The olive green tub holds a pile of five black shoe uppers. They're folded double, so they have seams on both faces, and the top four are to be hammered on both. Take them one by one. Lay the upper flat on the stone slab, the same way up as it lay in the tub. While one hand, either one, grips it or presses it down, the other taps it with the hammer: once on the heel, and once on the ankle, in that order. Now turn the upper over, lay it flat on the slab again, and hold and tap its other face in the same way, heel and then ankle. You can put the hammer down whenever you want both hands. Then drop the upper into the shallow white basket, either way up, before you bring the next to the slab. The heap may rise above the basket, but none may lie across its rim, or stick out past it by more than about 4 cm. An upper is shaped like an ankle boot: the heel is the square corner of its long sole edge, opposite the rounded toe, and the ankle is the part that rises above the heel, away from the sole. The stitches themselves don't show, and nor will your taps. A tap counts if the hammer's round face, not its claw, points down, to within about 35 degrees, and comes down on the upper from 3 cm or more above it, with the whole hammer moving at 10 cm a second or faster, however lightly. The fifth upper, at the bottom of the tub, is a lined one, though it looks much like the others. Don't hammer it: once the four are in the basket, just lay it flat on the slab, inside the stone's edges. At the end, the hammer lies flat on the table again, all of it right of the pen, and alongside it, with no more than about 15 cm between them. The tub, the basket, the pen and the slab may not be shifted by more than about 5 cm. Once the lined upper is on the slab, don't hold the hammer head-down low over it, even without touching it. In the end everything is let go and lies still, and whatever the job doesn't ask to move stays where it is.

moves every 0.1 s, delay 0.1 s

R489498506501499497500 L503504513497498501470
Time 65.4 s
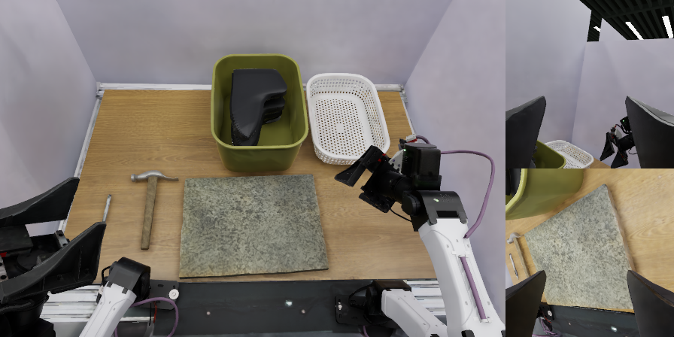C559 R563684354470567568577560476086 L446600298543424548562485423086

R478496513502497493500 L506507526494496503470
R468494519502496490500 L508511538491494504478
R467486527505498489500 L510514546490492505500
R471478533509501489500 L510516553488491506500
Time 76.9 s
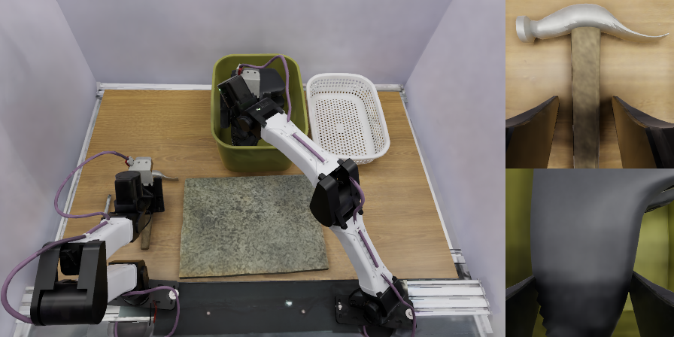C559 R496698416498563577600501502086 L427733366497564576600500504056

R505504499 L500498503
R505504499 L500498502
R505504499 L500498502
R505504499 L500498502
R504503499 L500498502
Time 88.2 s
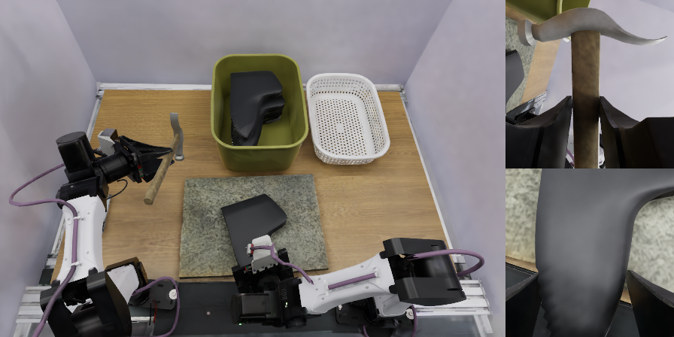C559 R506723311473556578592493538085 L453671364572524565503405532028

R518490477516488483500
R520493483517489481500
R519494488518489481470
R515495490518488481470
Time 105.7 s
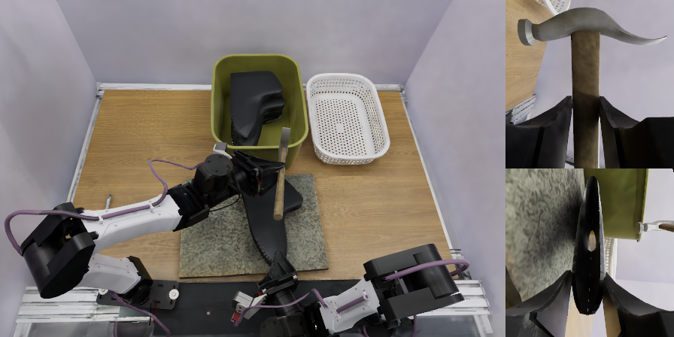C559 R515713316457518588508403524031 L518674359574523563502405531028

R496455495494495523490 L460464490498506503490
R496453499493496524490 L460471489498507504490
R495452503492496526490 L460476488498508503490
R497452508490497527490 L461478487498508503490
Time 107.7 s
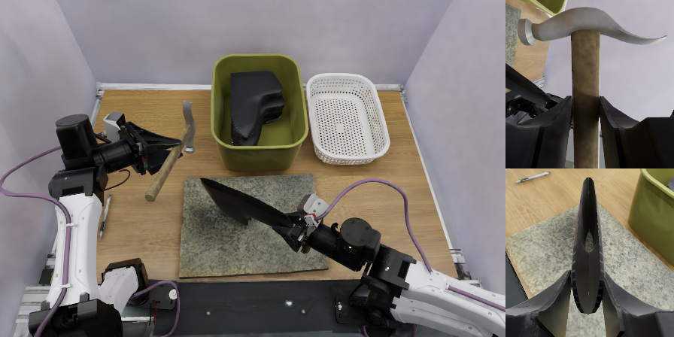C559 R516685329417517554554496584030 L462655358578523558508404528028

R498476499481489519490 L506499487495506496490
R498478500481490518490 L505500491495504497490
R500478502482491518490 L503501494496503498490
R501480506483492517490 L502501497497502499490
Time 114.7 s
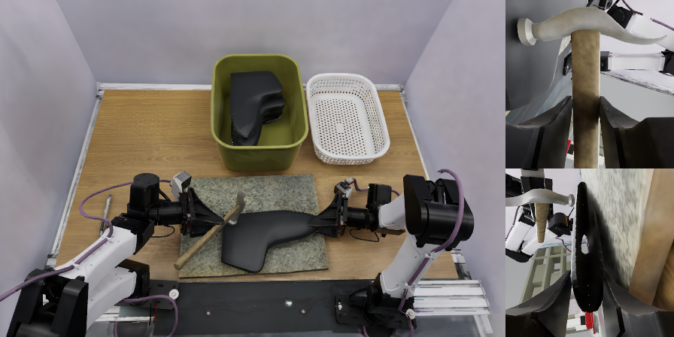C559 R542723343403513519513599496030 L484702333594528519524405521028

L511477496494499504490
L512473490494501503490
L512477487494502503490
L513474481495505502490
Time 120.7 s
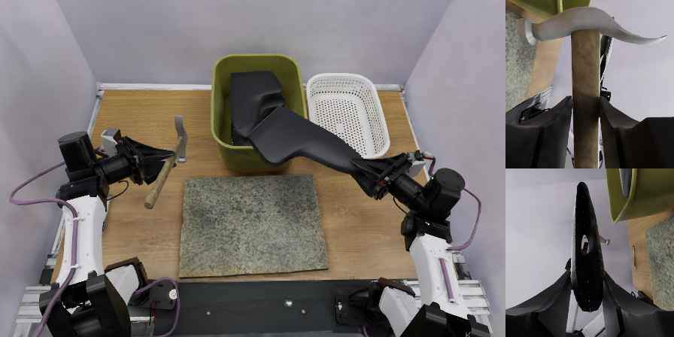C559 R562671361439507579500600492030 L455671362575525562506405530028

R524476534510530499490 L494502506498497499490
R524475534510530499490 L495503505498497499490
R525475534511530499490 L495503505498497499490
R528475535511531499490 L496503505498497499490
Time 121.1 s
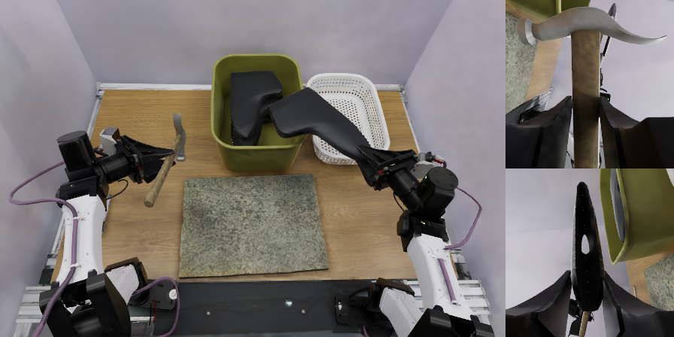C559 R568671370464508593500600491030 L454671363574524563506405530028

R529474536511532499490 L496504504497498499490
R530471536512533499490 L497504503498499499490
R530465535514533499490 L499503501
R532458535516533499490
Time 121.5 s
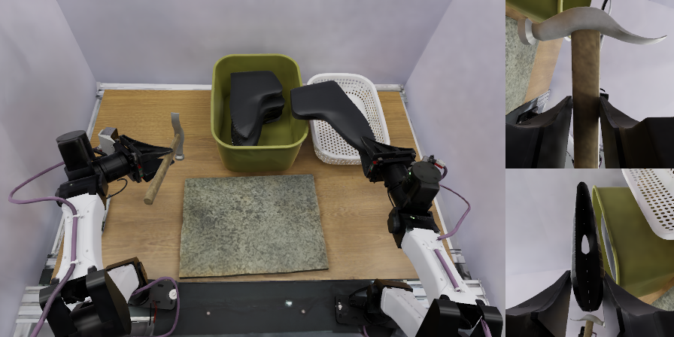C559 R574676380491514599501599486030 L453671364573525564504405532028

R532454537518532499490
R532452539519531500490
R526459538517525501490
R521467536515520502490 L501501498
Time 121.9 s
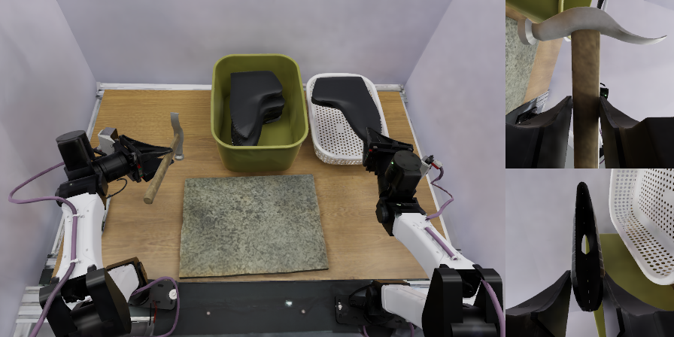C559 R581680390519516597503599483030 L453671364573525564504405532028

R514474533514513503490
R508478532513507505490
R502483530511503505490
R499485528510501505490
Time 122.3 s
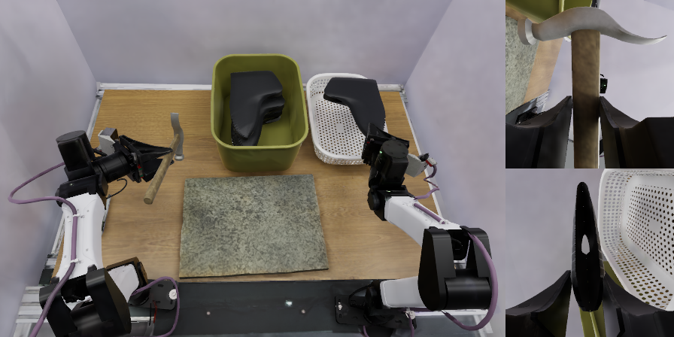C559 R586688398533520592502597478030 L453672364573525564504406533028

R499488526508500504490
R499491524506499504490
R499492523505499504490
R498490522505499504490
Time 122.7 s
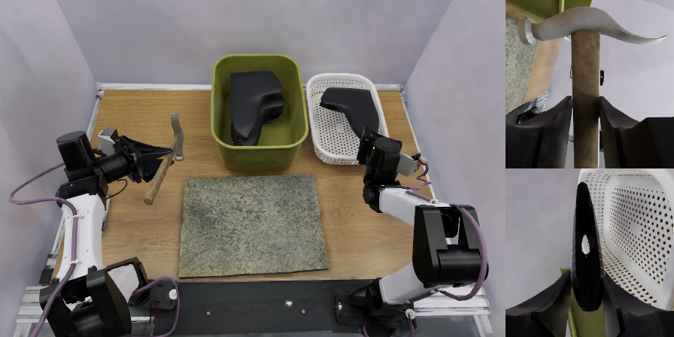C559 R586698402533528590501595470030 L453672364573525564504405532028

R498489520505498504490
R498483517506498504490
R498482516507498504490
R499480517507499503490
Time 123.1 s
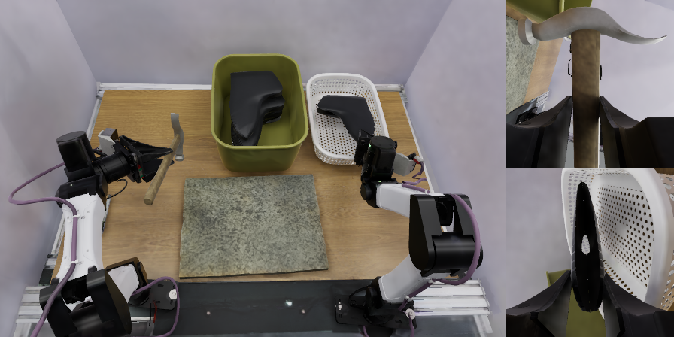C559 R586704404532534588501593464030 L453672364573525564504405532028

R500481518507499503490
R500481517507499503490
R500481516507499503490
R500480516507499503490
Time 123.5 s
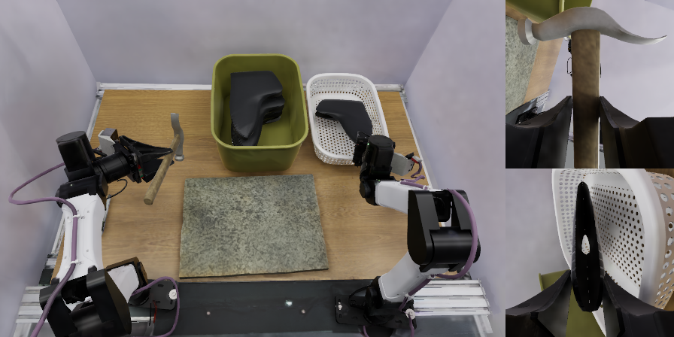C559 R585707405532537587501592460030 L453672364573525564504405532028

R500480517508499503490
R500478517508499503490
R501476517509499503490
R501474516510500503490
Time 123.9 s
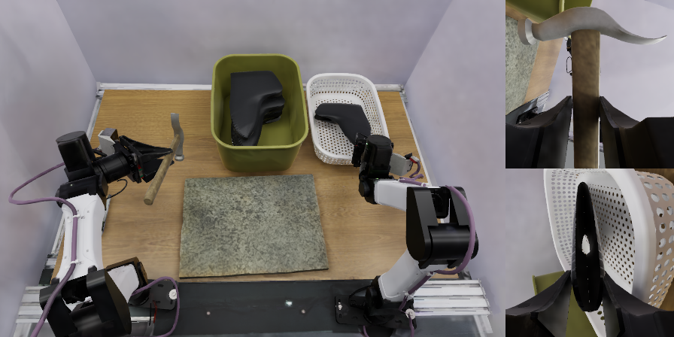C559 R585709405532539586501591458030 L453672364573525564504405532028

R501474515510500503490
R501474514510500503490
R501474514510500503490
R501474514510500503490
R500474513509500503490
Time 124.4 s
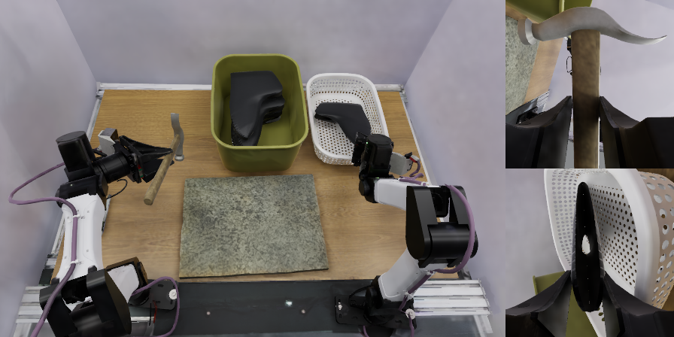C559 R585709406532539586501591459030 L453672364573525564504405532028

R500477510508499503490
R499483507507499502490
R499490503504499501490
R499495501
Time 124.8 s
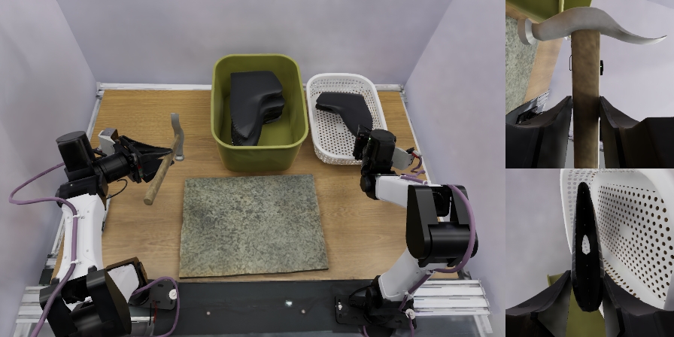C559 R586704409531534589499593464030 L453672364573525564504405532028

R499498499
hold
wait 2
R500500499495501502530
R500500498489501505530
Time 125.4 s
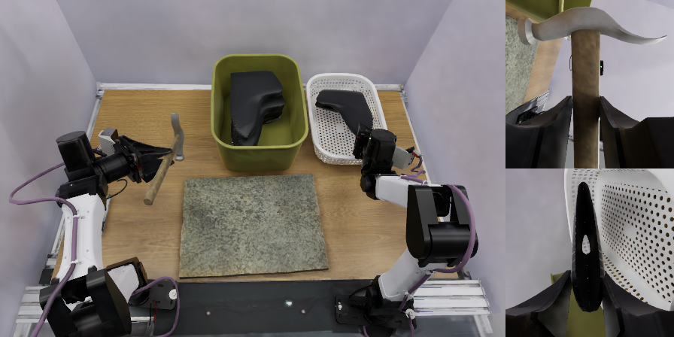C559 R586703410530533589499594466030 L453672364573525564504405532028

R500501497483502508529
R499507493477502509500
R500516486472502510527
R500527480468502511526
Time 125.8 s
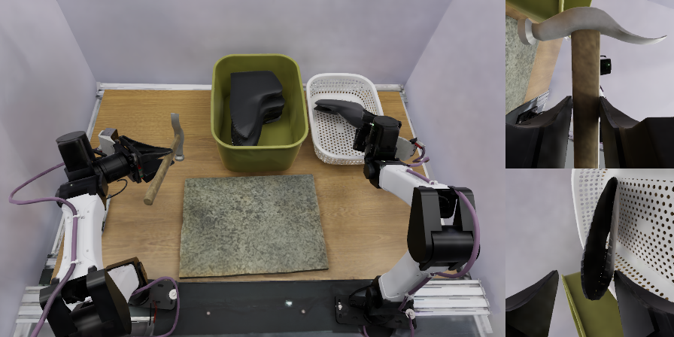C559 R585696413529539587492592462063 L453672364573525564504405532028

R498530470466502511519
R497528462466502510500
R495524456466501510500
R495519452467501510500
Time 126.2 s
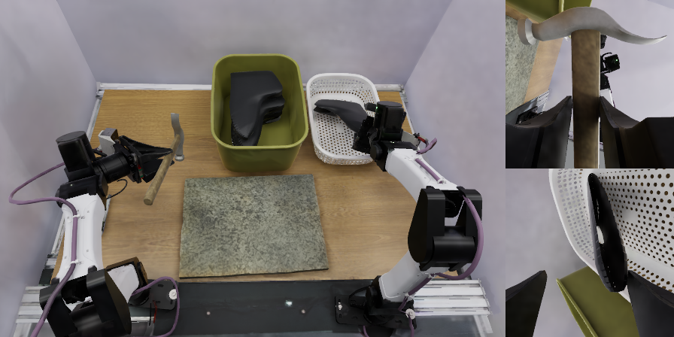C559 R585696412525558578482582445085 L453672364573525564504405532028

R491508459473495502500
R487501466478489494500
R483498471481483487500
R480497474483478483500
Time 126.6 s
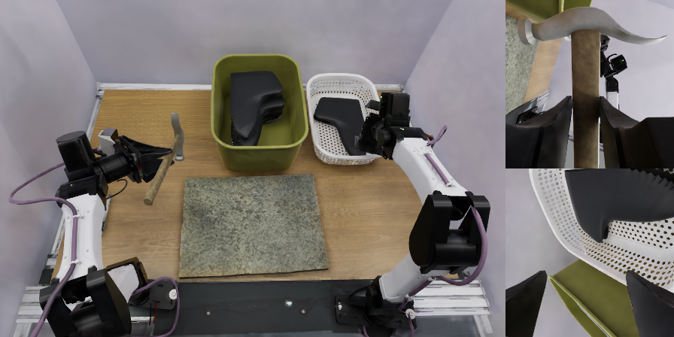C559 R583691407521568570480573434085 L453672364573525564504405532028

R477495476484475480500
R476494477485474479500
R476495478485474478500
R475498479486475478500
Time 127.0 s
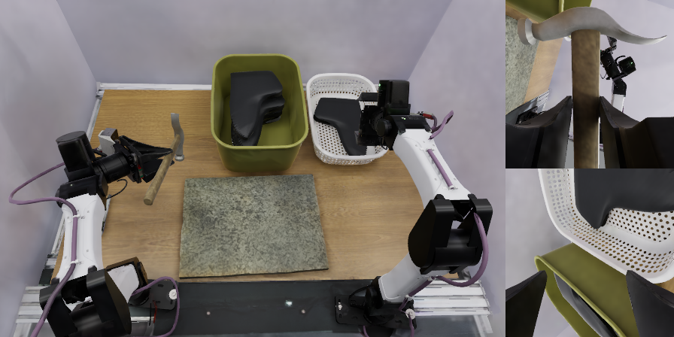C559 R578683407518567572504572431085 L453672364573525564504405532028

R474505480485475477500
R473511480485475476500
R473517482484476475500
R473522484484476474500
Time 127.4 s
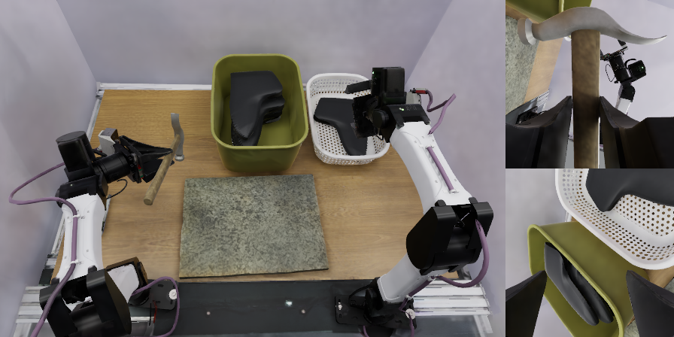C559 R569673407512564576531570436085 L453672364573525564504405532028

R471527486484477474500
R471529486484477474500
R470529486485477473500
R469529486486477473500
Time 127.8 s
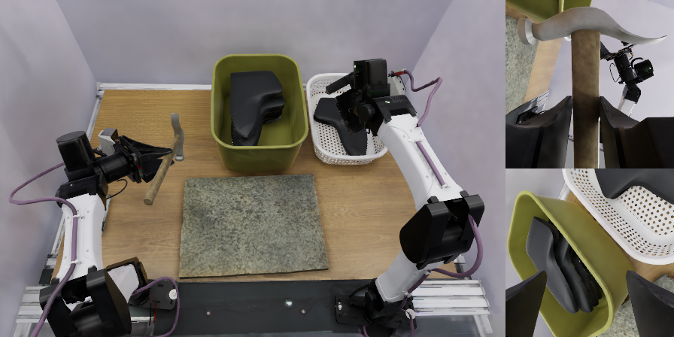C559 R558672407507564577556561444085 L453672364573525564504405532028

R469529487486477473500
R469530487487477473500
R470529488487477472500
R470530487487478472500
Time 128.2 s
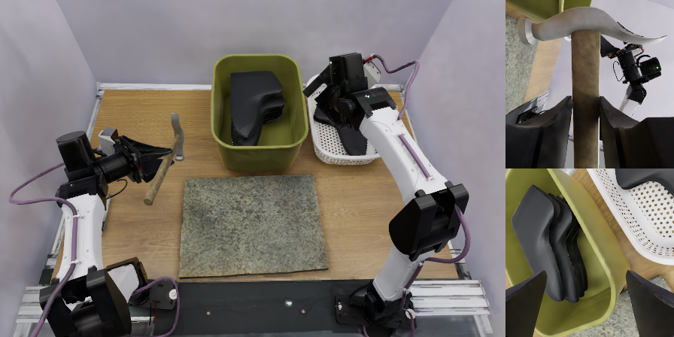C559 R546671408502564577576549458085 L453672364573525564504405532028

R470529487488478472500
R471529487488477472500
R471531486488478471500
R471531487489478471500
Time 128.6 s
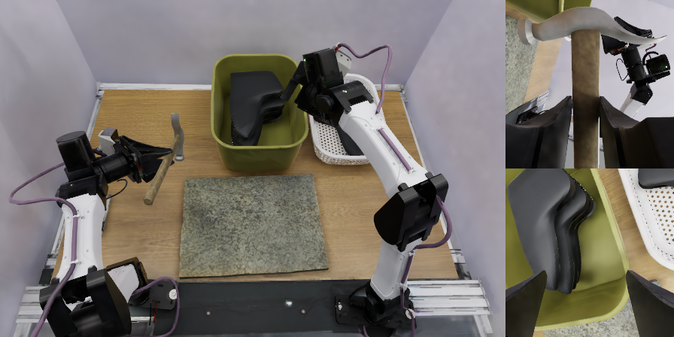C559 R533672409497564577590535475085 L453672364573525564504405532028

R470533487489480472500
R471535486489481473500
R472537487490484475500
R474539487491486476500
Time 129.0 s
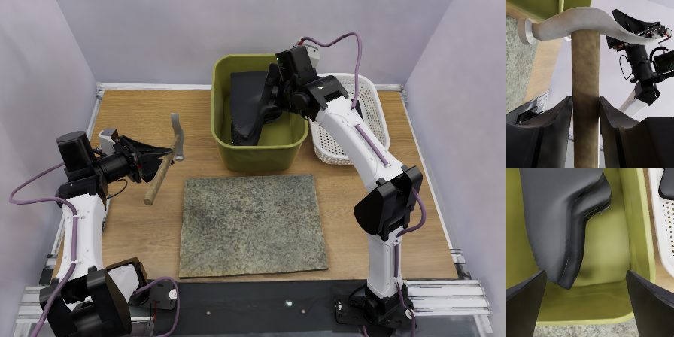C559 R520673410492565576598520493085 L453672364573525564504405532028

R475542487492489479500
R475543488493492481500
R477543489494495484500
R480540490495498487500
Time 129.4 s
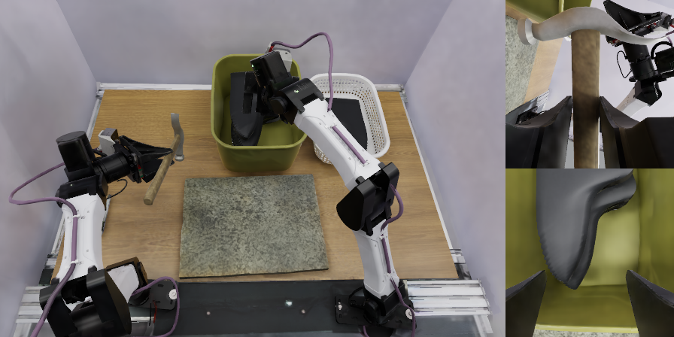C559 R509678410491565575599510504085 L453672364573525564504405532028

R485537491496499488500
R493529493497500490500
R495525495497501491500
R495525495497501491500
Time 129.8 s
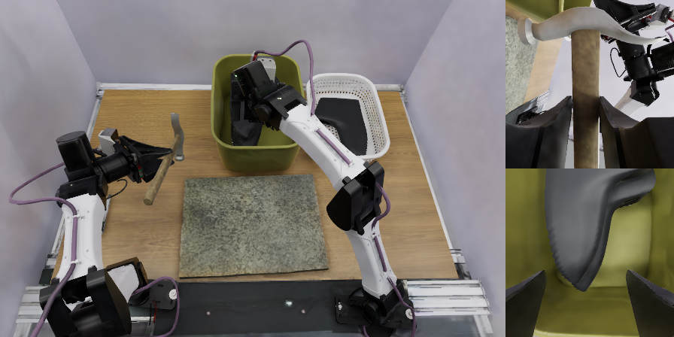C559 R502683409491565575600506506085 L453672364573525564504405532028

R494528494496501491500
R493530492496501491500
R494529492496501492500
R495526493496501492500
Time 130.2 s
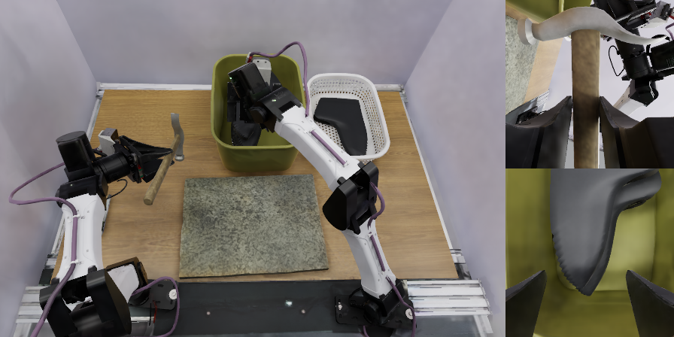C559 R500684410492564576600506506085 L453672364573525564504405532028

R496526493496501492500
R497527493496501492500
R499527491495500491500
R501525491495500491500
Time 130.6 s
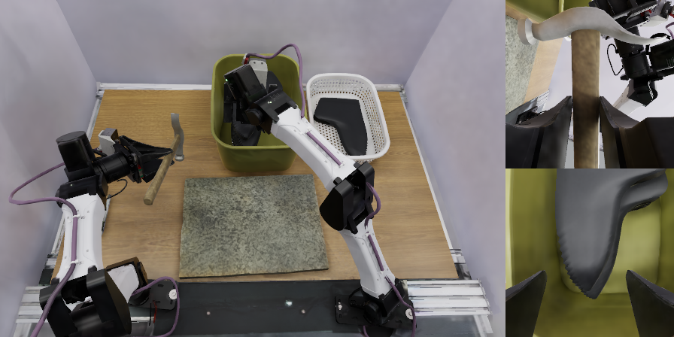C559 R498685410492563577600506505085 L453672364573525564504405532028

R503525491494501491500
R504526491494501491500
R504525491494501491500
R505524490494500491500
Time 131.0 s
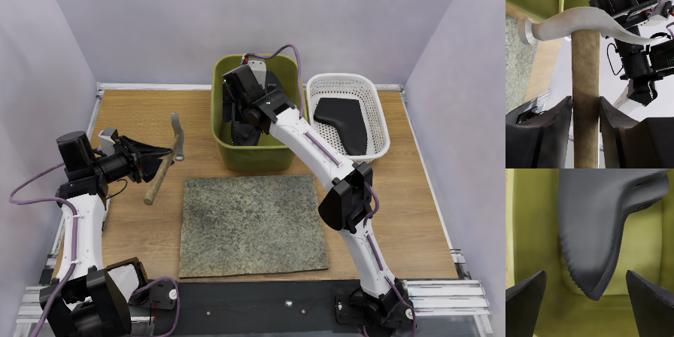C559 R497686411493563577600506505085 L453672364573525564504405532028

R505519490495500493500
R506512493496500495500
R506507496497500497500
R505504497
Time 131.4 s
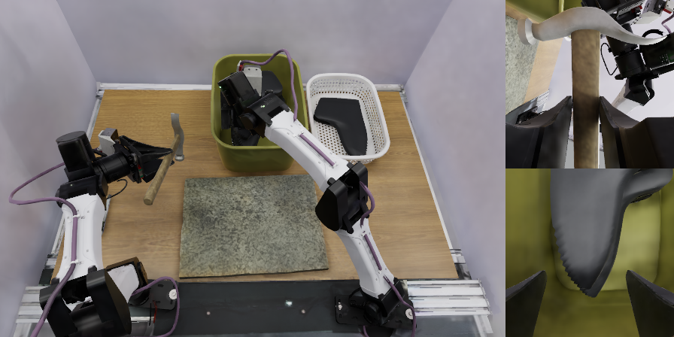C559 R497690409496566575600500505085 L453672364573525564504405532028

R503503499
R501501500
hold
R500497502
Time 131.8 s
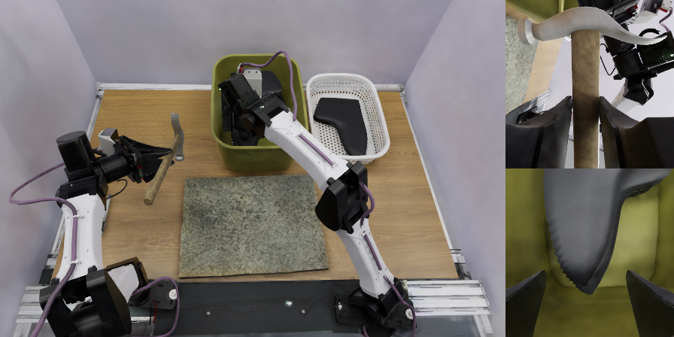C559 R498692408497568574600499505085 L453672364573525564504405532028

R500497502
R500497501
R499497501
R498497500
R498497500
R498497500
R499497501
R499497501
R499497501
R498497500
R498497500
R496506509503497501500
R494515518504495501500
R494523521504494501500
R496521522504495502500
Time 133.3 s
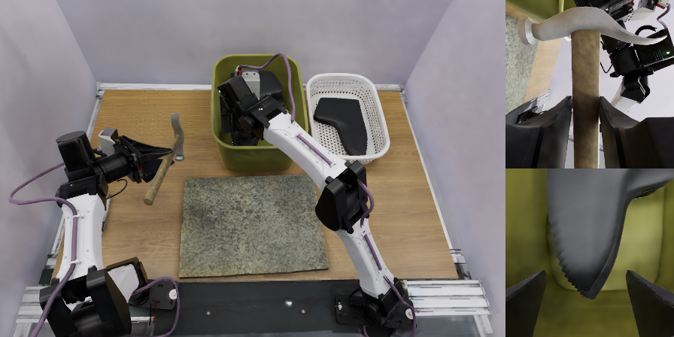C559 R496695409495567574600498508085 L453672364573525564504405532028

R498521524504498502500
R499521522503499502500
R499518518
R499522517
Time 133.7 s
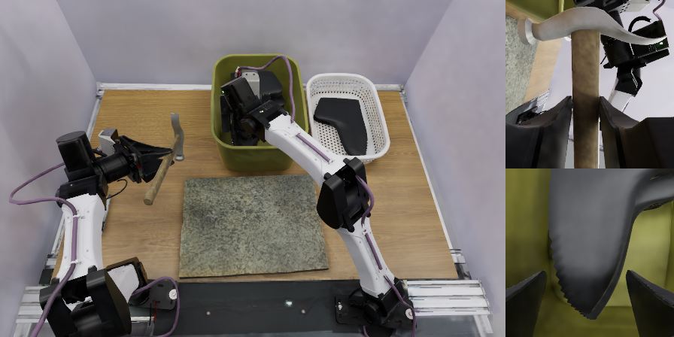C559 R496698414492564576599501511085 L453672364573525564504405532028

R500525516
R501524516
R501516515
R501507514
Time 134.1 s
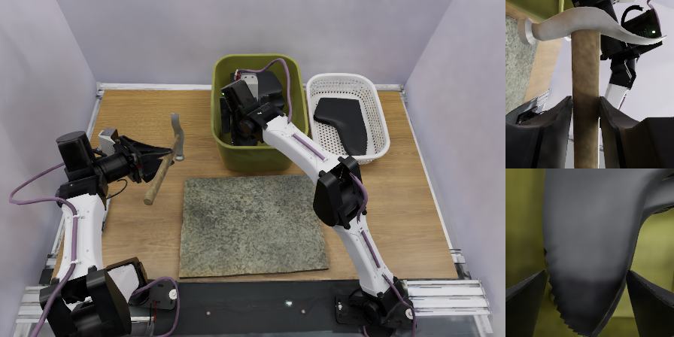C559 R495704417492565575599500511085 L453672364573525564504405532028

R500503514
R500504515
R501509514
R503513512
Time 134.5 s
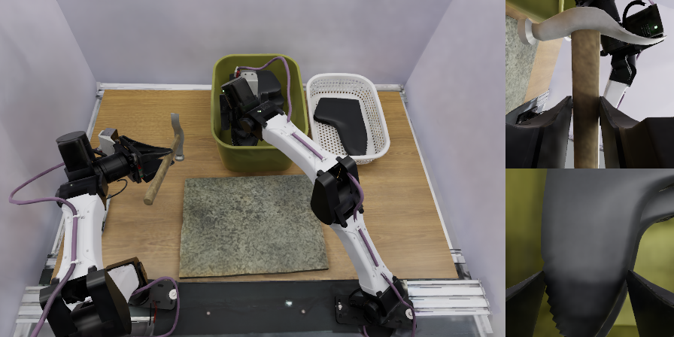C559 R494703420491563577599501511085 L453672364573525564504405532028

R504513508
R505512506
R506511504
R506511504
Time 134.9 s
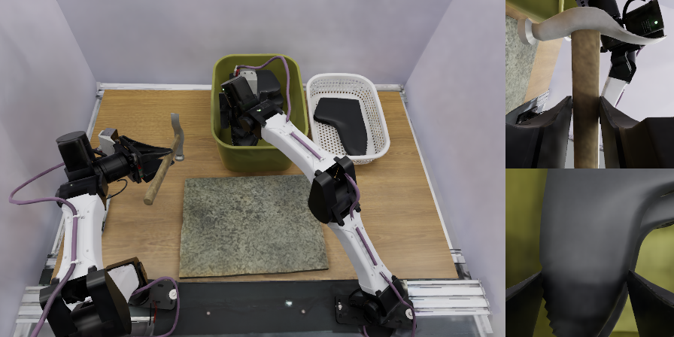C559 R494704422490563577599501511085 L453672364573525564504405532028

R505511504
R505511504
R506510503
R506509502
R505508501
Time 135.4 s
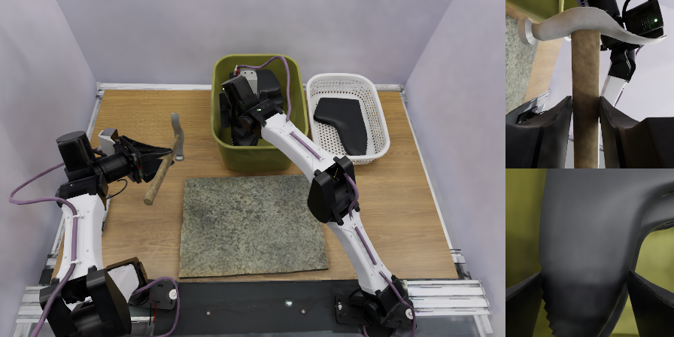C559 R494704422490563577599502511085 L453672364573525564504405532028

R504508500
R503507499
R503505498
R503504498
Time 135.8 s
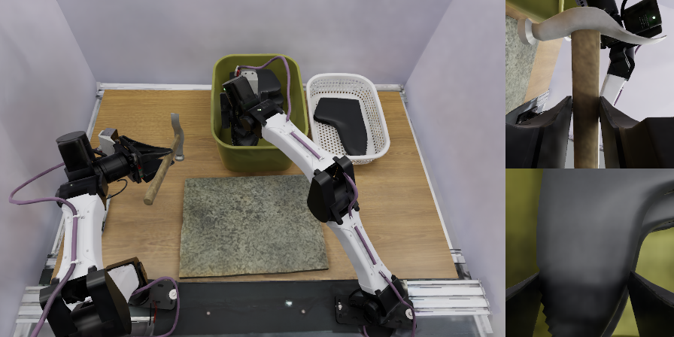C559 R495706423491564577599501511085 L453672364573525564504405532028

R502502498
R501502499
hold
hold
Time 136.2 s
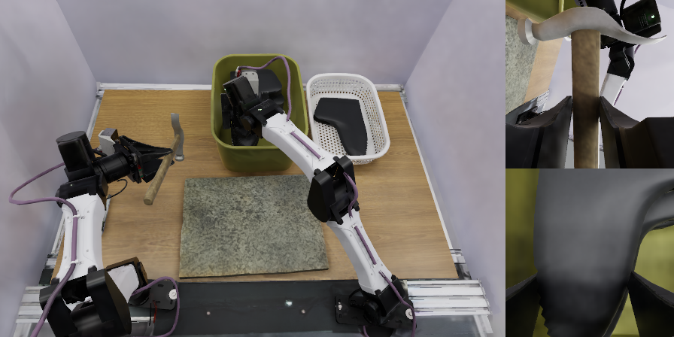C559 R495706423491564576599500511085 L453672364573525564504405532028

hold
hold
R499498500
R499498500
R499498500
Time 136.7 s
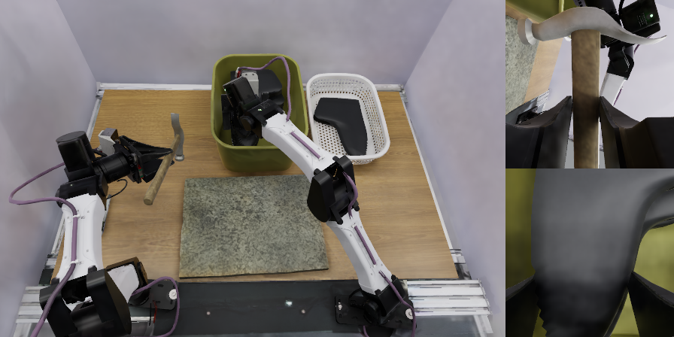C559 R496707422492565576599500511085 L453672364573525564504405532028

R498497500
R497497500
R497496500
R497496500
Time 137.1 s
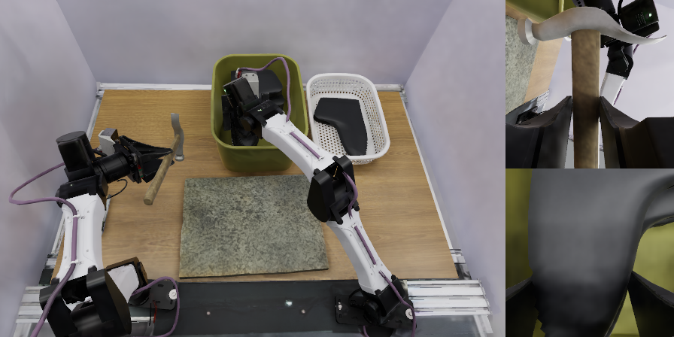C559 R496708422493565575599499510085 L453672364573525564504405532028

R497496500502499501460
R497495500502499501460
R497495500501499501460
R497494499500499501460
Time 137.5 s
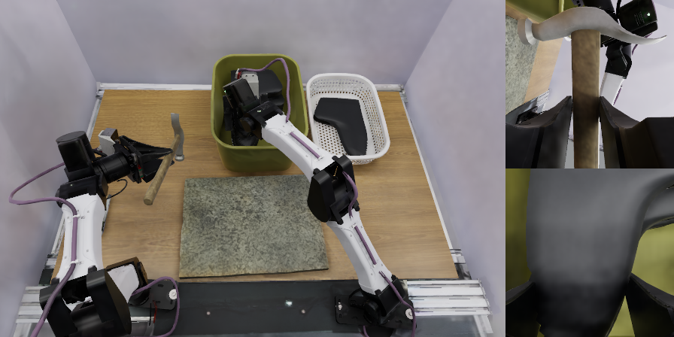C559 R496708423493565576599499510077 L453672364573525564504405532028

R497494499500499501460
R497494499500499501460
R498470499506499502490
R499447499512499502490
R499424499517500503490
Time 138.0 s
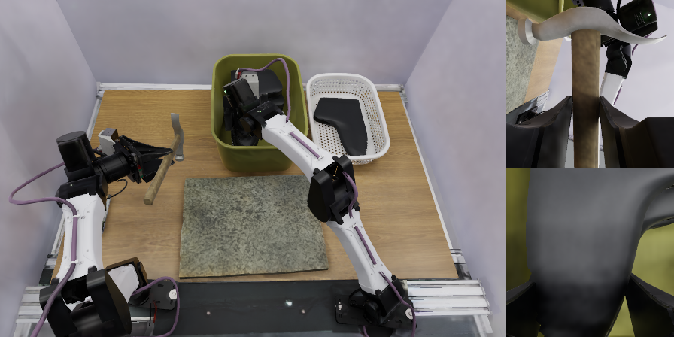C559 R496708423493565576599498511077 L453672364573525564504405532028

R499427500517500504490
R497410503522501506490
R498428504519502505490
R500423503520502504490
